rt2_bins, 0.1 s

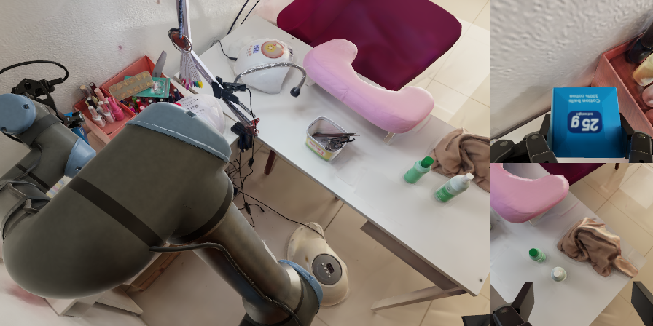R 376 -361 412, 45 0 -89, 2 -100 1, 88. L 602 773 133, 51 18 -84, 33 -94 0, 59. Camera 53 306 867, 49 -3 -87, -5 -100 0

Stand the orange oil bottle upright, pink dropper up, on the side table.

0 128 128 128 128 128 128 0 119 121 136 128 128 128 86
